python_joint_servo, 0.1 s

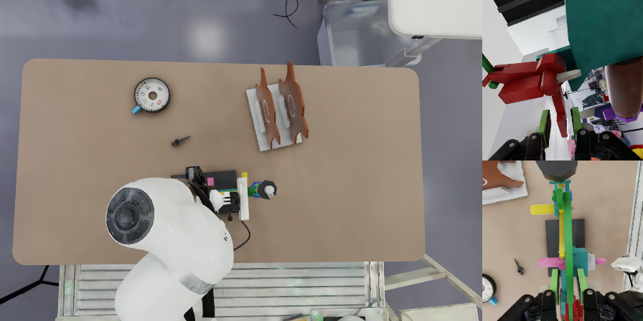R joints -106 -26 146 -73 3 88 129, 456 41 258, 4 -23 -97, -100 -8 -2, 20. L joints 10 -16 -68 -153 95 105 -45, 437 174 219, 94 34 6, -2 22 -98, 25. Camera 476 10 1020, 8 -6 -99, 0 -100 6
right.servo_j([-1.849, -0.457, 2.552, -1.273, 0.046, 1.541, 2.254])
right.gripper.move(0.020)
left.servo_j([0.178, -0.279, -1.192, -2.663, 1.657, 1.838, -0.788])
left.gripper.move(0.025)

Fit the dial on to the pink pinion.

right.servo_j([-1.844, -0.454, 2.551, -1.277, 0.048, 1.543, 2.254])
